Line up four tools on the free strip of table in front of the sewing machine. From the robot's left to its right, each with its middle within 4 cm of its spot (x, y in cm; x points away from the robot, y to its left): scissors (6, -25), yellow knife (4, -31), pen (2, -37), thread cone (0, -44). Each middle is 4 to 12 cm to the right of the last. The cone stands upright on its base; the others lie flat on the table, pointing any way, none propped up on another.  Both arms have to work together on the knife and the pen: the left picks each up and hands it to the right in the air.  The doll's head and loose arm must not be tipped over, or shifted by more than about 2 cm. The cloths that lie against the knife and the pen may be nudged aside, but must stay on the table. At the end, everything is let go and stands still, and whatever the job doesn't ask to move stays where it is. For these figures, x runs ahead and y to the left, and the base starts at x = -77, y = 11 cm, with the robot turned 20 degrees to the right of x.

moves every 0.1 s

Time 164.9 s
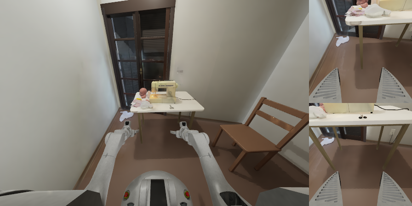C527 R557659408498565576600502502118e551599262 L446657410498563577600503500119e435599263 E500527

R498494497497497499460 L490494490494503501460 B500500498 E500497
R496488494493494498460 L481487481489505502460
R498487496494495498460 L480485486491504502460
R499486497495495498460 L480485486491504502460
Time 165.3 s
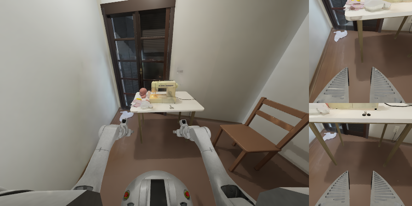C527 R556657405494571570600500508055e554599266 L441654404501573569600504494054e428596267 E500527

R496485495493494498464 L478484481488505502460
R498486497494495499487 L480484486491504502477
R498485498495495499500 L478484485490504503493
R496485496496493499500 L469483479486505505500e415421528
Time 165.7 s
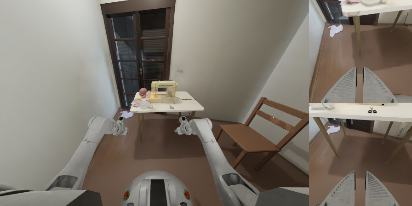C527 R555652403490577563599500516029e560597273 L439650399507579561599503486019e412587272 E500527

R498488498496496498500 L467485480487503505500e431428525
R502493498496498498500e554488520 L462485480488502505500e443434521
R504490495492497497500e564477531 L455480476486503506500e446422523
R508483494490495496500e569466540 L451476475485504506500e453413525
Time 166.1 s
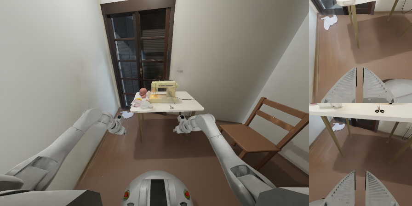C527 R550650402486580559598501522029e572594278 L435649389509588546597502477019e396567279 E500527

R511482494491495495500e557467536 L453476485489502506500e468430519
R515478494490495495500e554461538 L452471493492501506500e480435516
R515475495490495495500e547456539 L467475486489504503500
R516477501494497495500e532465530 L471475495493502503500
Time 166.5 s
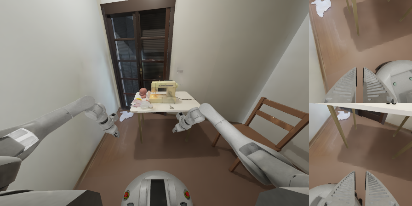C527 R548647396484587546595502530029e587584289 L423645380506595530596503471019e387543287 E500527

R515474506496498496500 L473471499494502503500
R504478500495496497500 L479479489492504502500
R503480499495496497500e515469522 L476469500495503501500
R505485503498499498500 L484476506
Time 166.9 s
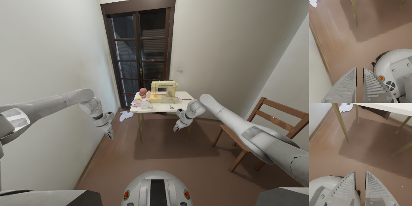C527 R550639395486591538594500535029e594572298 L414638374505598517594501466019e388525293 E500527

R506483506499501499500 L489478508499501501500
R499487499498501499500e506484510 L490489496496502501500e506475509
R499488498498500499500e508483509 L490483503498502501500
R502486503499501499500 L493483507500501501500
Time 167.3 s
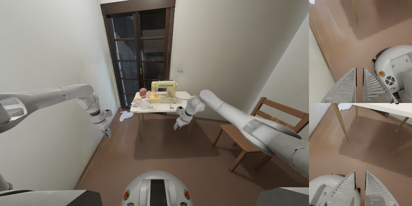C527 R550636394486593535594501535029e596567301 L410635372504599512593500464019e389517295 E500527

R502489502 L495490501498501501500
R499493500499500499500e508486505 L496492499
R499495498e510484505 L495491502499501501500
R502488505500501500500 L495495498
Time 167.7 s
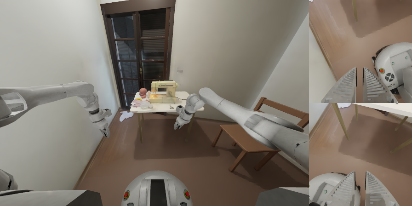C527 R550633393488594533594500534029e599562303 L408633371503600508593500462019e391513297 E500527

R500491503 L496494501499501500500
R500494500e507486504 L496496498498501500500e505487505
R499496498499500499500e510484503 L497496499e506486505
R502492505 L502490510
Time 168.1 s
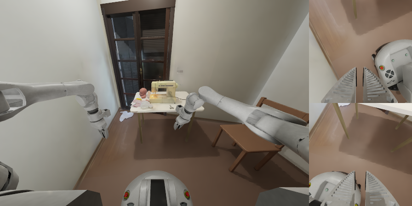C527 R549632392488594531594500534029e600558305 L406632369503600505592500461019e392509298 E500527

R501493506 L502494508
R501498502 L501499503
hold
L501499502
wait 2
B505501498
B510503497
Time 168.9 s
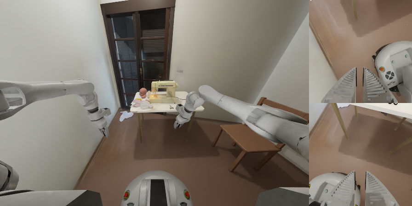C527 R550631393489594532594500534029e601557305 L407632371503600506592500461019e392508299 E500527

B514504496
B518505495
B520506494
B521506494
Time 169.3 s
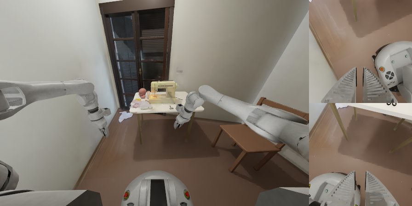C527 R548636395488594532594500534029e599561307 L405636372503600506592500462019e391513299 E500527

B522506494
B522506494
B522506494
B522507494
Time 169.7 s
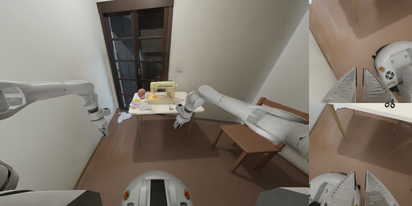C527 R548634395488594532594500534029e599559307 L405634373503600506592500462019e390511300 E500527

B521507494
B521507494
B521507494
B521507494
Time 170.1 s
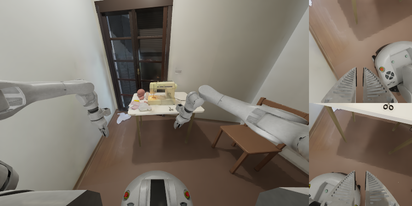C528 R548636394488594532594500535029e600562307 L406637371503600506593500462019e392514298 E500527

B521506495
B522506495
B522506494
B522507494
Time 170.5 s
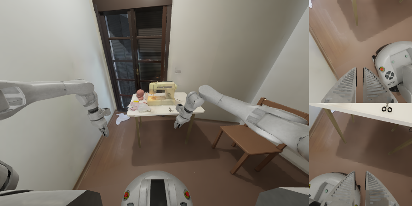C528 R552632392488594532594500534029e604557304 L410632369503600506592500462019e395509296 E500527

B522507494
B521507494
B521507494
B521506494
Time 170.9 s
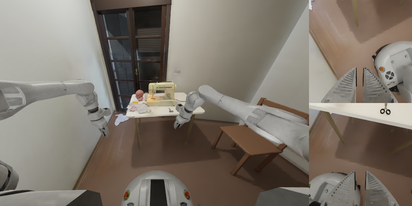C528 R551636395488594532593500536029e604562308 L408636370503600506593500463019e395513297 E500527

B521506494
B521506494
B522507495
B522507495
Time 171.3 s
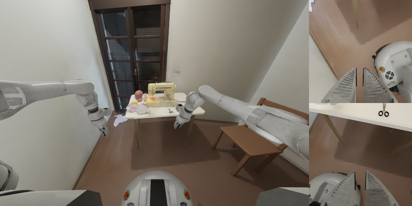C528 R549637393488594532594500535029e601563305 L406637369503600506593500462019e392514296 E500527

B522507494
B522507494
B521507494
B521506494
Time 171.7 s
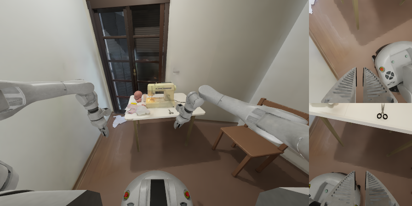C528 R554637390488594532594500534029e606562303 L411637367503600506592500462019e397514295 E500527

B521506494
B521506494
B521507494
B522507494
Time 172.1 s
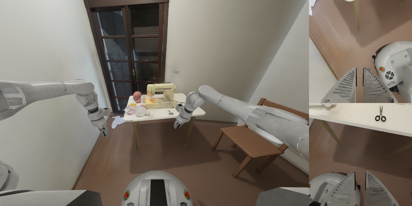C528 R550636394488594532594500535029e603562307 L408637369503600506593500463019e395514297 E500527

B522507494
B522507495
B522507495
B521507494
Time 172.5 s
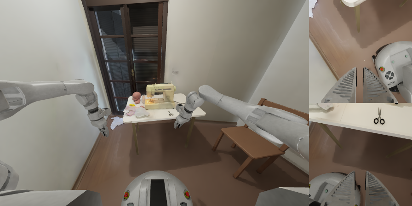C527 R547633394489594532594500533029e598559306 L405634373503600506592500461019e389511301 E500527

B521506494
B521506494
B521506494
B521507494
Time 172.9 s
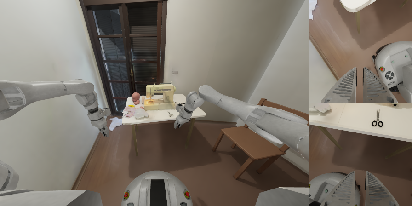C528 R545640395488594532594500534029e596565307 L402640372503600506592500462019e388517299 E500527

B521507494
B521507494
B522507494
B522507494
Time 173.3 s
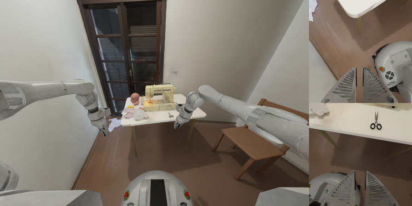C528 R548639395488594532593500536029e600565308 L405640371503600506593500463019e392517298 E500527

B522507495
B521507495
B521507494
B521506494
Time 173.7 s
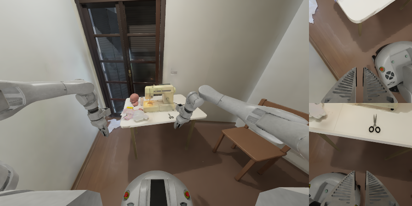C528 R545632397488594532594500535029e597558310 L402633373503600506593500463019e389510300 E500527

B521506494
B521506494
B521507494
B521507494
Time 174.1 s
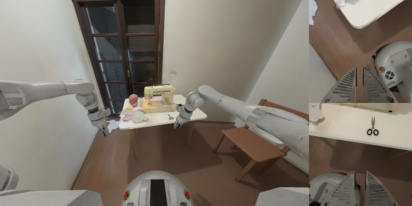C527 R551634395489594532594500534029e602559307 L408634372503600506592500462019e394511300 E500527

B522507494
B522507494
B522507494
B522507494
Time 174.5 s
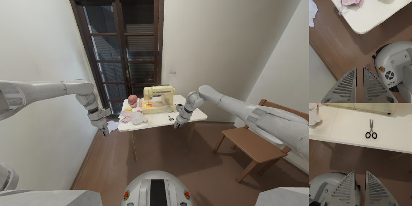C528 R548639394489594532594500534029e599565306 L405640372503600506592500461019e391516300 E500527

B521507495
B521507495
B521507494
B521506494
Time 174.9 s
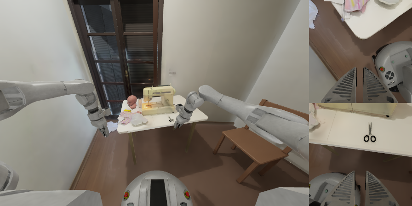C528 R550634394488594532593500536029e603560307 L408635370503600506593500463019e394512297 E500527

B521506494
B521506494
B521507494
B521507494
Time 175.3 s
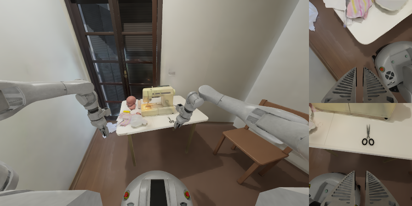C527 R545638395488594532594500535029e597563307 L403638370503600506593500463019e389515298 E500527

B521507494
B521507494
B522507494
B522507495
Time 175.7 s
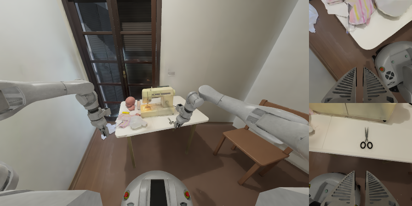C528 R549634395489594532594500534029e600560307 L406635373503600506592500461019e391512301 E500527

B522507494
B521507494
B521507494
B521507494
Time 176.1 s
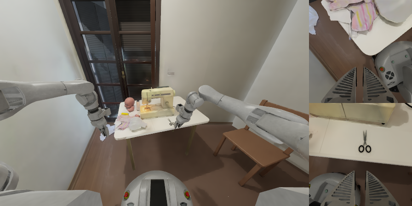C527 R549634394488594532594500535029e601560307 L406635370503600506593500462019e392512298 E500527

B521507494
B521507495
B521507494
B521507494
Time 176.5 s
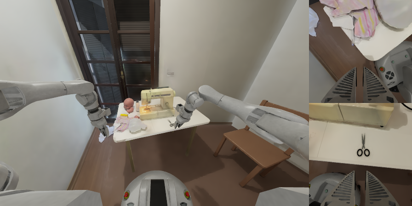C527 R551636394488594532594500535029e603562307 L409637370503600506593500463019e395513298 E500527

B521506494
B521506494
B521506495
B521507495
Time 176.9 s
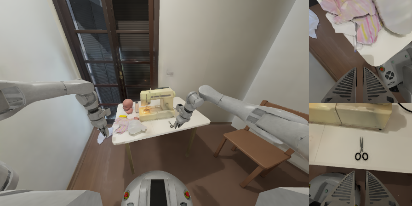C527 R548635396488594532594500535029e600560309 L406635372503600506593500462019e392512300 E500527

B521507494
B521507494
B522507494
B522507494
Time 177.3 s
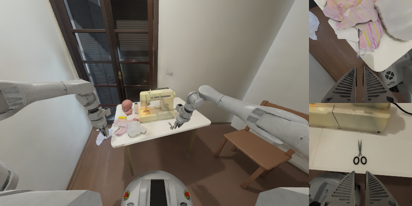C528 R549636394489594532594500533029e599562306 L406637373503600506592500461019e390513301 E500527

B522507494
B517506496
B511504497
B507503499
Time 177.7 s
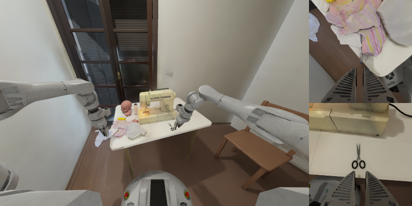C527 R550636395488594532594500535029e602562308 L408637372503600506593500462019e394514299 E500527

hold
hold
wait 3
R496502501e499499501
R488508504499500502500e494496506
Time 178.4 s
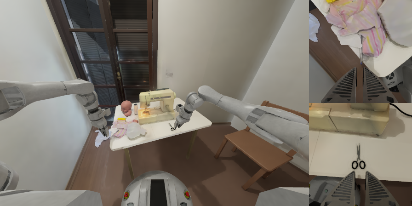C527 R549638395488594531594501535029e601561308 L408637372503600506593500462019e394514299 E500527

R479513511497500503500e488491513
R477514519498501502500e482486519
R480508529e480481521
R487504535e481478520
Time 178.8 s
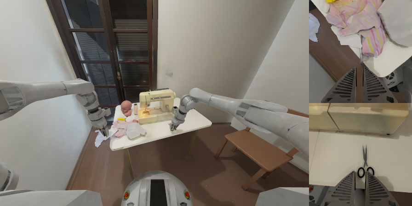C527 R541647399486595527594504534029e595557313 L407637370503600506593500462019e393514297 E500527

R496497539504500499500e482477518
R501491537505500498500e486480514
R501490526504500498500e491486509
R500493513503500499500e496494504
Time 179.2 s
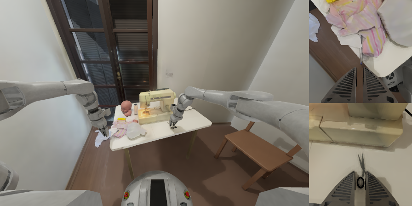C527 R541645410488594531594501534029e590551318 L407637370503600506593500462019e393514297 E500527

R499496505
hold
hold
hold
R500500502500498500500e499499501
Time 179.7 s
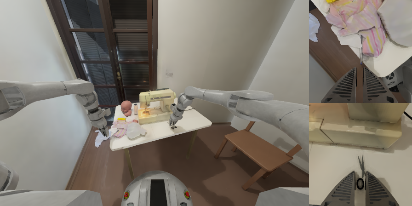C527 R541645411488594532594500535029e589550318 L407637370503600506593500462019e393514297 E500527

R498501506501496501500e496496503
R497502508501493500500e494493505
R498500511501490500500e491489507
R499496512500490500500e490488507
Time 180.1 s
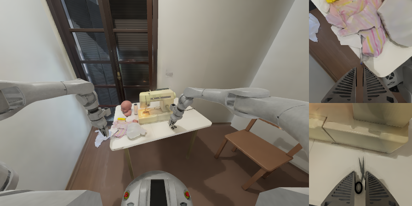C527 R541647413485594531590500543029e588548319 L407637370503600506593500462019e393514297 E500527

R502494510500491500500e491489506
R501494506500494500500e494492504
R501496503e497496502
R500498502
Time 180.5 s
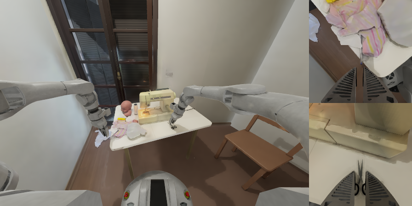C527 R541645415482594530586500550029e586545320 L407637370503600506593500462019e393514297 E500527

hold
hold
hold
R500502500
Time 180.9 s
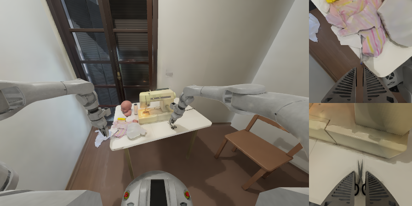C527 R541645415482594530586500551029e586545320 L407637370503600506593500462019e393514297 E500527

R500503500
R500504500
R500506500
R500507499
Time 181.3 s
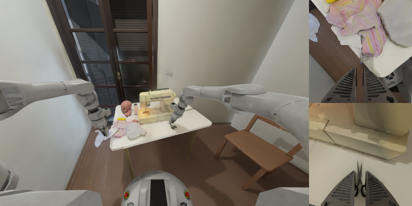C527 R541645416482594530586500551029e585545321 L407637370503600506593500462019e393514297 E500527

R500507498
R500506498
R500506498
R500506498
